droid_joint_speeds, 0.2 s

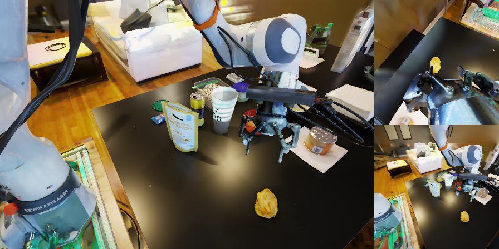R joints -8 26 -3 -110 -28 112 -28, 493 -204 144, -42 -38 -83, -57 82 -9, 78. Camera 149 -399 559, 38 65 -65, 85 -52 -2

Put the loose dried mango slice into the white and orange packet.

[0.01, 0.44, -0.02, 0.30, -0.21, -0.05, -0.14, 0.11]
